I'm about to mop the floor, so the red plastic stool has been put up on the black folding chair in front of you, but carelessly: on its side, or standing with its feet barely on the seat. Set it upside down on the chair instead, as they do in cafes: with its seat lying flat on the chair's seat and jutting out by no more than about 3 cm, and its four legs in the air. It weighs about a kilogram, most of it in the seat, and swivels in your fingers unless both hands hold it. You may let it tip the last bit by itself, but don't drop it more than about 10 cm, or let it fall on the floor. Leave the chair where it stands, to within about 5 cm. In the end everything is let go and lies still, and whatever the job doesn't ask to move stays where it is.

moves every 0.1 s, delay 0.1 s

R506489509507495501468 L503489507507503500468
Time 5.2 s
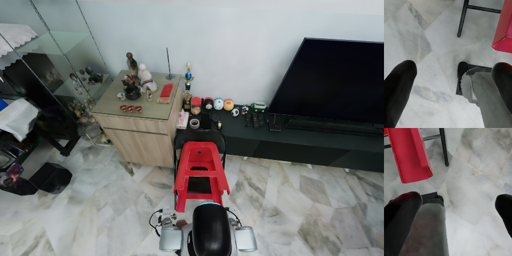C552 R566819302510590543598499479078e557734268 L458823304489588545599505515077e472736269

R512479517513490502468 L506477515515506500468
R512465528519487502481 L510460528522508499481
R507458533521486502500 L513450536524508498500
R498451530522487502500 L516441533524508498500
R493445529522487501500 L517435531523508498500
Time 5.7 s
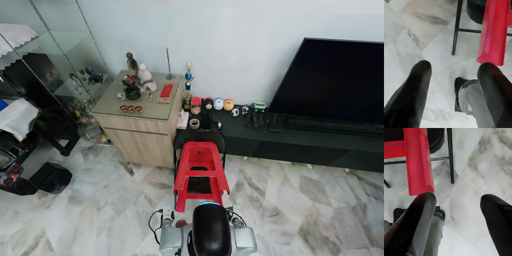C552 R569808308500580560600505494048e559734256 L461811309493577564600503507046e474736253

R488438527523488501500 L518431527522507497500
R486433526523488501500 L518430524521507497500
R485430524523489501500 L518429522520506497500
R484428523522489500500 L517429520519506497500
R482427520522490500500 L516429518518506497500
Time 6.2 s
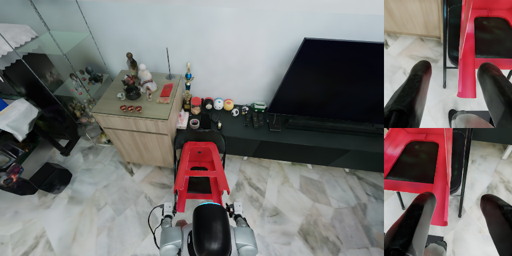C552 R564787315487560579599506512048e560731244 L467787317502557582600500498046e476733241

R482427518521490500500 L516429516518506498500
R488450512514493501500 L510453510512504499500
R495474506507497501500 L505475505506502499500
R500491502 L502492502
R502495501 L501495500
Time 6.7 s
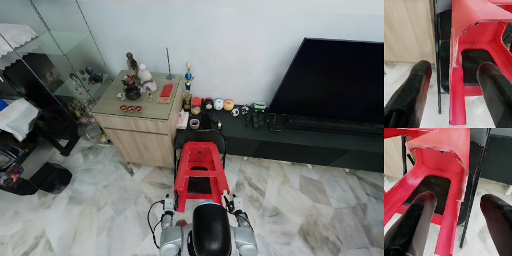C552 R558764322476541588597503526048e560729239 L472764323508539592600498492046e476730236

R502495501 L500496500
R502496501 L500496500
R502496501 L500497500
R502498500
R502498500
